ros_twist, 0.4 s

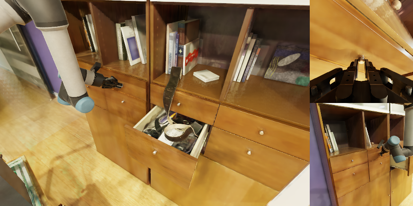R 645 94 280, 83 -27 -49, 14 -75 64, 13. Camera 205 -594 708, 61 55 -57, 68 -73 1

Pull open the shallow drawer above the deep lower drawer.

twist: {linear: {x: -0.045, y: -0.007, z: 0.000}, angular: {x: 0.00, y: 0.00, z: 0.00}}
gripper: {position: 0.000}
